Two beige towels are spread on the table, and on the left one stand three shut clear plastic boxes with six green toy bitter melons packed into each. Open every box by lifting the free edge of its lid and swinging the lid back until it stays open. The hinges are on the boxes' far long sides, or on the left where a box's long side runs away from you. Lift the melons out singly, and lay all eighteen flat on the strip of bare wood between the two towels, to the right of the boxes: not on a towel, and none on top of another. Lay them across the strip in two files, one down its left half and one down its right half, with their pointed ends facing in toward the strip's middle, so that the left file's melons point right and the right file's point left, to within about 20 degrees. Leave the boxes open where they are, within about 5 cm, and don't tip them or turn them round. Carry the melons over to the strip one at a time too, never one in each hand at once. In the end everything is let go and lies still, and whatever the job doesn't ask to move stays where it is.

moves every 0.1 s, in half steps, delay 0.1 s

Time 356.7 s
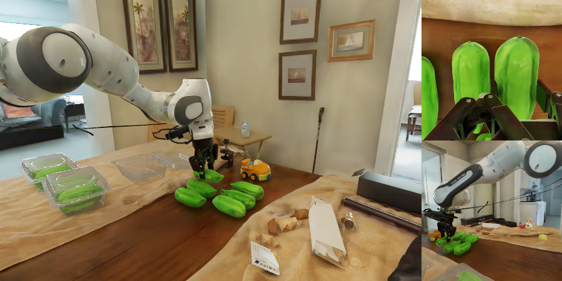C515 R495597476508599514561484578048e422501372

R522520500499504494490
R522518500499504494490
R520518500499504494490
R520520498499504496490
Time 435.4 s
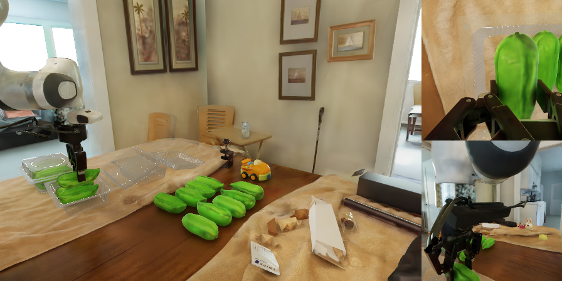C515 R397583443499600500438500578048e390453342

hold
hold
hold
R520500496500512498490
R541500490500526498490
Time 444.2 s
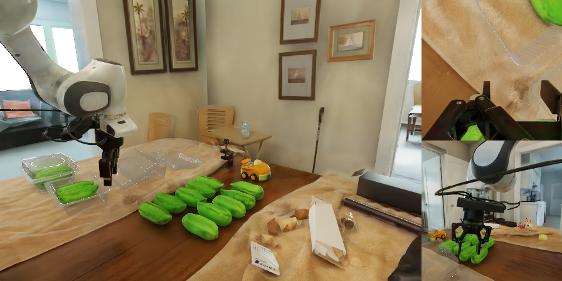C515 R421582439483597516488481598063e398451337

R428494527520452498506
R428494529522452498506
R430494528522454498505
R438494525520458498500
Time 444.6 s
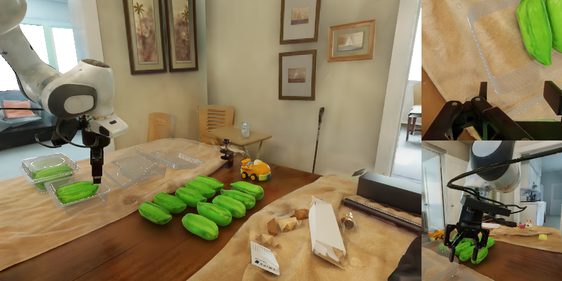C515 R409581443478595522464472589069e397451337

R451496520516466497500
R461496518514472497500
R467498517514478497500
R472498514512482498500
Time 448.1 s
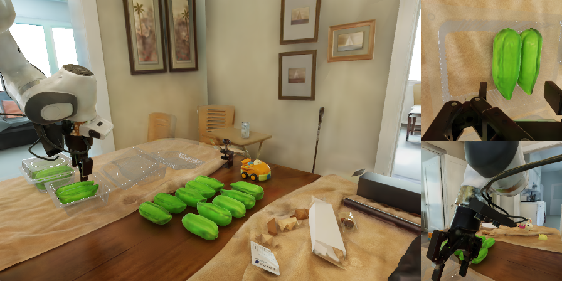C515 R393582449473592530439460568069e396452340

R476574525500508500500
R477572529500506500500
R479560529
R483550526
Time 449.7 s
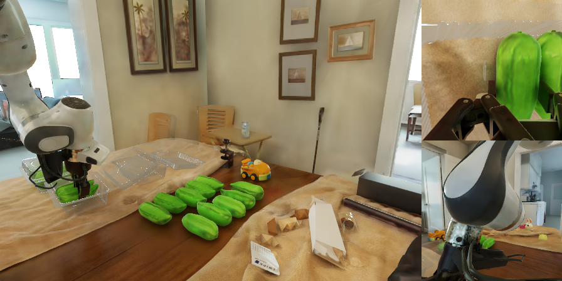C515 R387602456474591531442459571050e399463356

R501502496498500500460
R503502495498500500460
R503502495498500500460
R503502495
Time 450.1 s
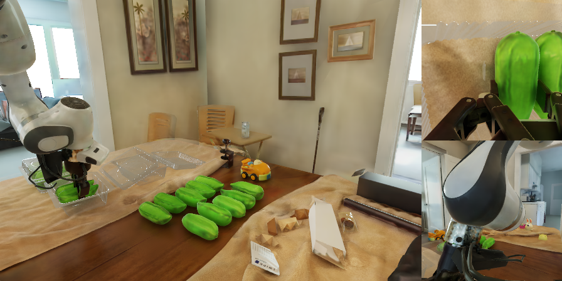C515 R387602456474591531442459571047e398463356

R503502495
R501502496
R501502496
R504492491
R506484489
R507474484
R509466482
R506456480
R504448479
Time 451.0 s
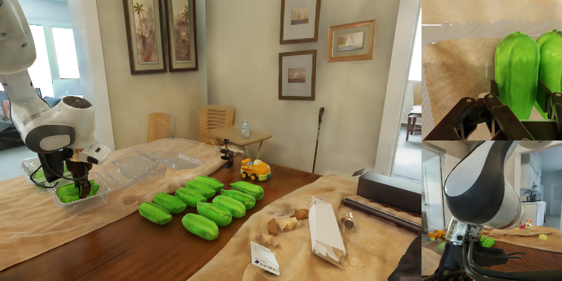C515 R389601455474592531443460571047e398463355

R505436475
R508428470
R517400460
R523378451
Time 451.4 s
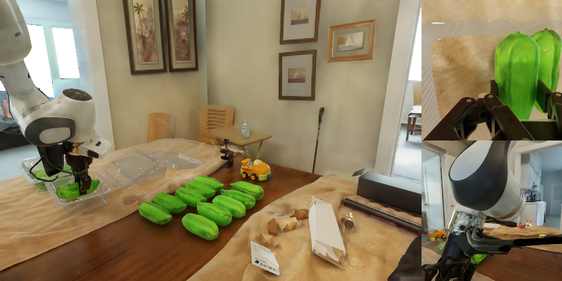C515 R390595453474591531442459571047e397459350

R524376448
R522384447
R513420455
R507454464
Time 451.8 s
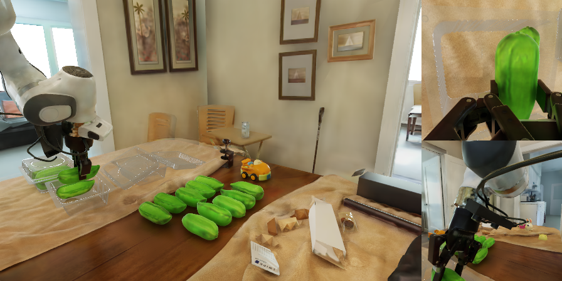C515 R393580450473591532442458570047e395452339

R503480473
R500492482
R502492487
R502490491
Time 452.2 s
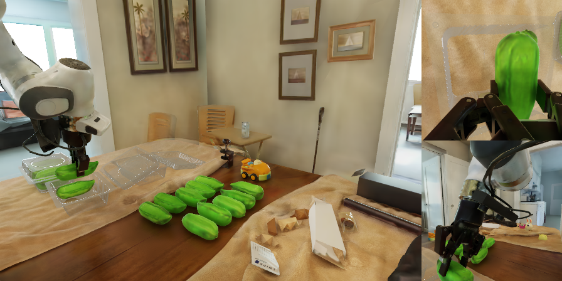C515 R394577447473591531442459571047e394449335

R501488494
R499488494
R497492495
R497494496
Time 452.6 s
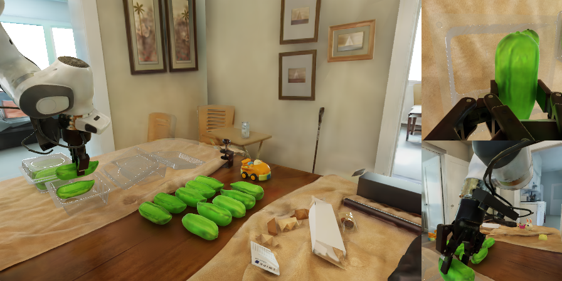C515 R394576446474592531442460571047e394449334

hold
hold
hold
hold
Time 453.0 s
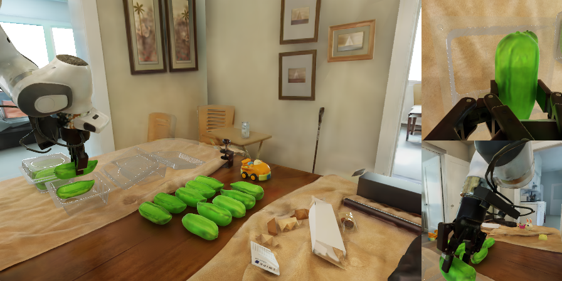C515 R394576445474592531442460571047e394449333

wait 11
R519506492501488494490
R539508480502478489490
R563510467503464483490
R581512455504456479490
R589512448504452479490
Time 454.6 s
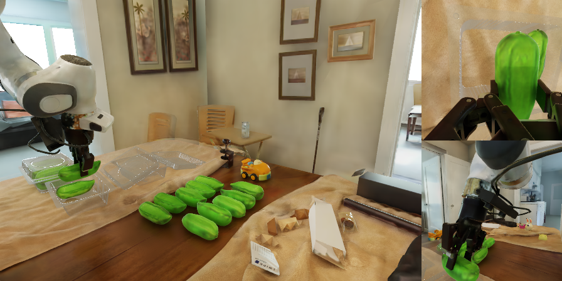C515 R399577443476593528433463565047e395449332

R591510443504450477490
R586506442504448477490
R584502442504446477490
R582498441502446479490
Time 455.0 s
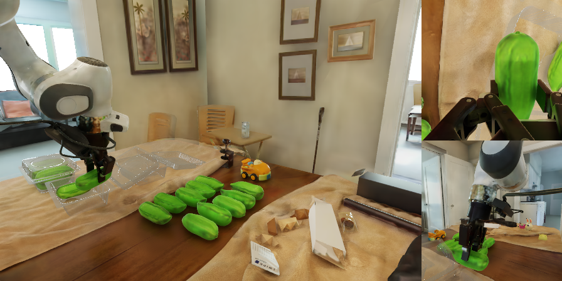C515 R413580437480595524416470546047e398448331

R582496441502446479490
R584496440502446481490
R584496442502444481490
R584496442500444482490
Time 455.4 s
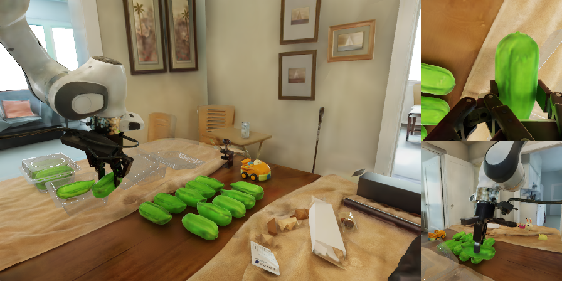C515 R426581429483597519405479523047e400448330

R582496443500444482490
R583496445500444482490
R581494447501444484490
R582494449499444484490
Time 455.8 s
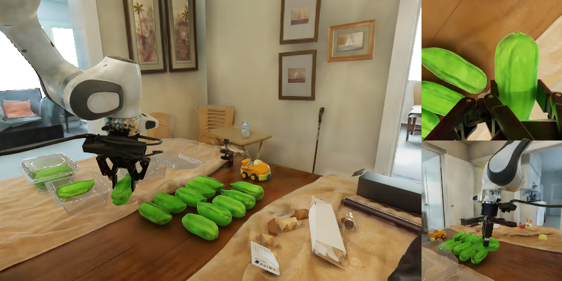C515 R439582421487598514401488497047e403448328

R584492451499444484490
R585490455497444486490
R587490456497442486490
R588490458498442488490
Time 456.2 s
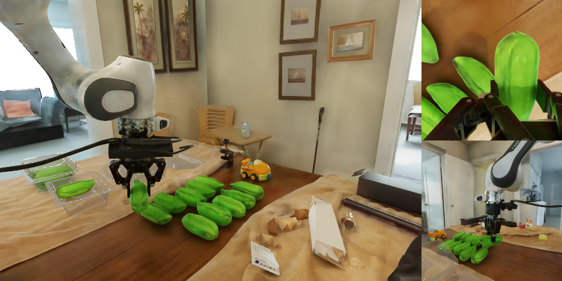C515 R452583412492599509404495471047e405448327

R588494460498442488490
R588502462496442489490
R589508464496444489490
R585524467494446491490
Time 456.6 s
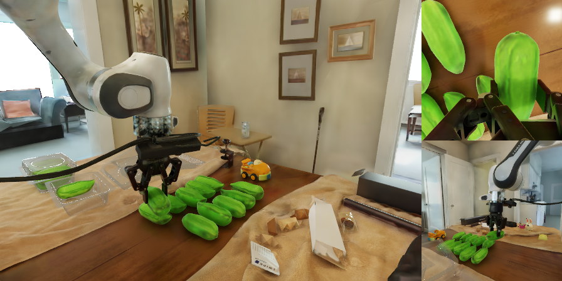C515 R464582404496600505416499446047e407448325

R584536469495446493490
R567558480495456495490
R553568491497468496490
R541570502499476496490
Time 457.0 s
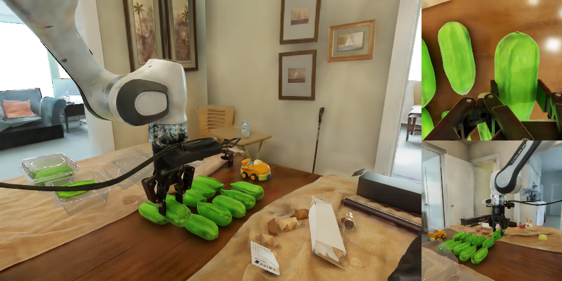C515 R474587397498600500430499429047e412450327

R534562507501480496490
R527542513503484495490
R523532514503490495490
R521526514505492495490
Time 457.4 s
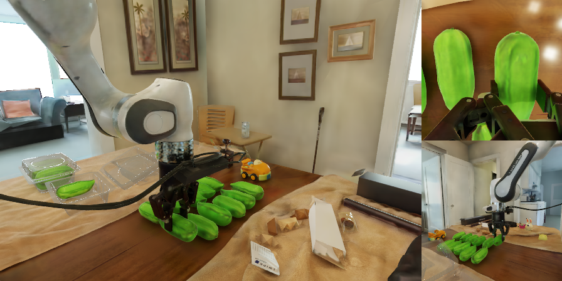C515 R477596396498600498435497424047e417454331

R519524515505494495490
R519522513505494497490
R516522511504494497490
R517522513504494497490
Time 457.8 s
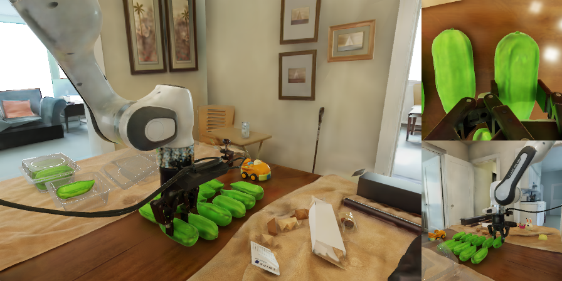C515 R477599396499600498435498424047e419455333

R517522513505494495490
R517522515505494495490
R517518513505494495490
R516512511504494497490
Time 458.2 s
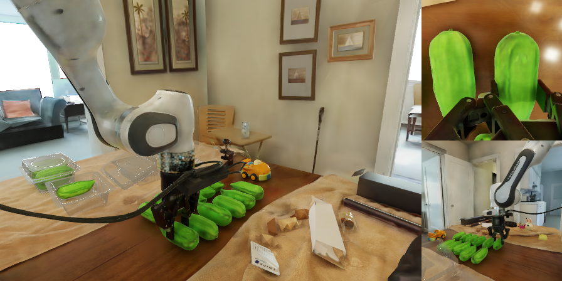C515 R477602396499600498435498424047e420457334

R516506511504494497490
R516502511503494495514
R516502511503494495509
R514502511503494495509
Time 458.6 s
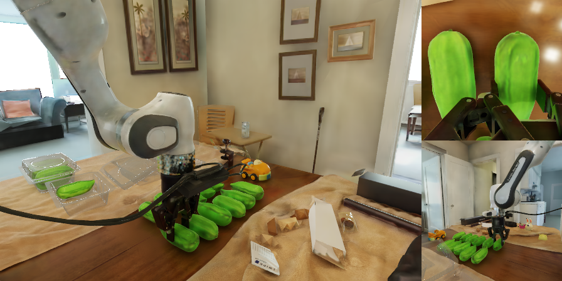C515 R477603396499600498436498424050e421457335

R512502510504496497500
R507504507
R503504505
R499502504
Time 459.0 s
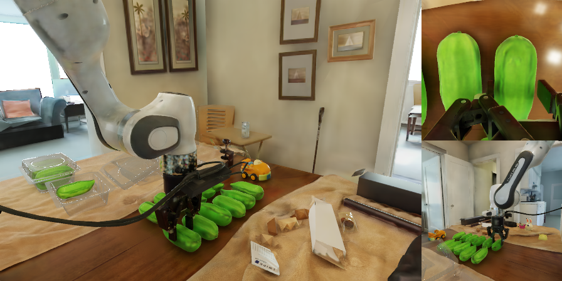C515 R479603397500600500437500422056e421458335

R496500503
R496498503
hold
hold
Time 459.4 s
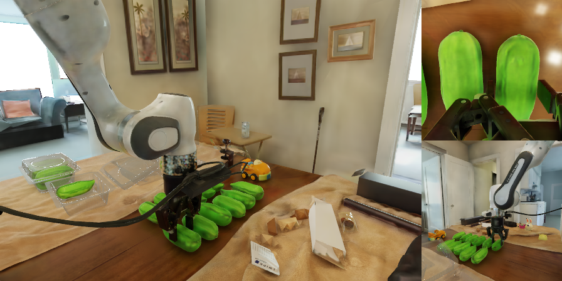C515 R479603398501600500438500422056e421458336

hold
hold
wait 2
R498476500
R498454498
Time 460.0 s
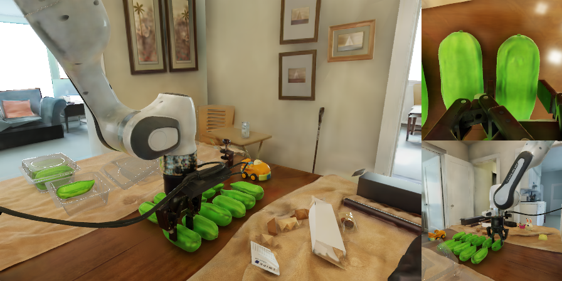C515 R479603398500600500437500422056e421458335

R478418511503510504500
R454390517505520507500
R430400528506532511500
R411422534507542513500
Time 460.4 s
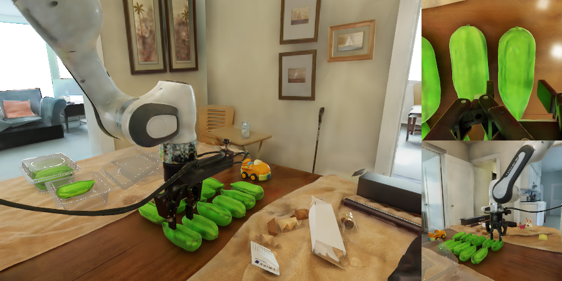C515 R478595401499600503433502426056e418455333

R399454534507548515506
R396480531505550515506
R398492530505550517506
R402492532505552517500
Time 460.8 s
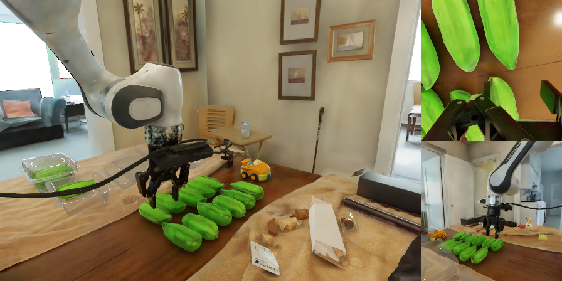C515 R466587409493599509419500442062e411451330

R407492533505552517500
R409490534505552515500
R409488534503552516500
R407488537504552518500
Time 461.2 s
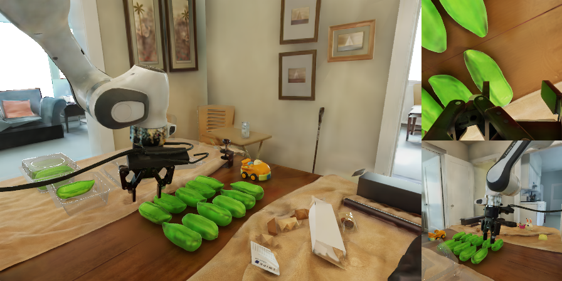C515 R452587417486598515407492463064e409451331

R409488536504552518505
R409488534502550518505
R411488534502550520505
R411486534500550520500
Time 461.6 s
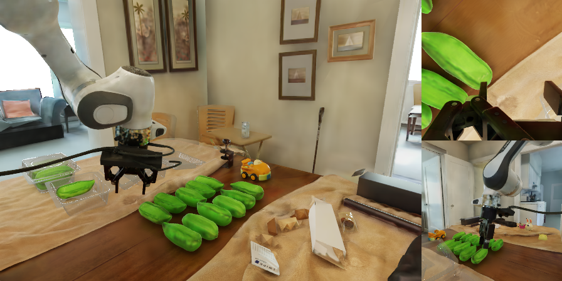C515 R439586425480596521402483486069e406450332

R413486534500550520500
R413484536498550523500
R411484536498548523500
R413486536496548523500
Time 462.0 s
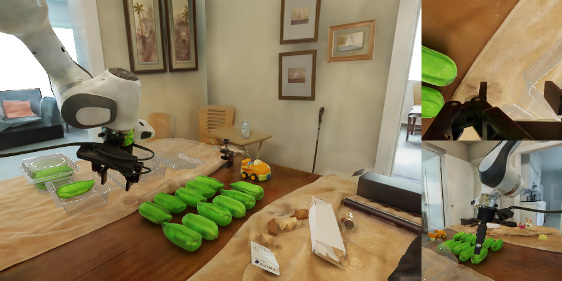C515 R426585432475593528405471509070e404450333

R414486538497548525500
R414488538497548525500
R414488540495546527500
R414490541493546528500
